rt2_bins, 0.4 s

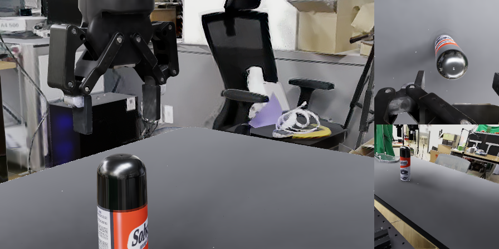R 386 153 218, -1 2 -100, 1 100 1, 87. Camera -45 533 355, 65 -73 -23, -75 -67 0

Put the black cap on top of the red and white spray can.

0 128 128 127 128 128 128 1
